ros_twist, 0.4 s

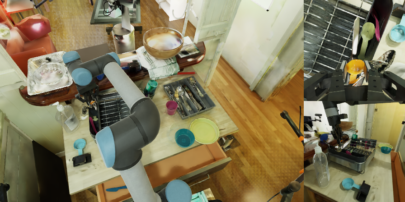R 603 258 218, -20 -5 -98, -25 97 0, 30. Camera -104 169 1069, 55 -22 -80, -36 -93 0

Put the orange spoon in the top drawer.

twist: {linear: {x: -0.064, y: -0.010, z: 0.086}, angular: {x: 0.00, y: 0.00, z: 0.00}}
gripper: {position: 0.000}
